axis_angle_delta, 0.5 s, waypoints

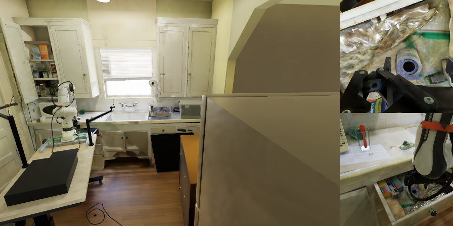R 320 -11 117, 0 0 -100, 58 81 0, 78. Camera -2189 -565 1070, 90 -33 -30, -35 -94 0

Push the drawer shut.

position: -0.2 0.1 0.5; rotation: -0.17 -0.26 -0.95 0.8; gripper: 7.8
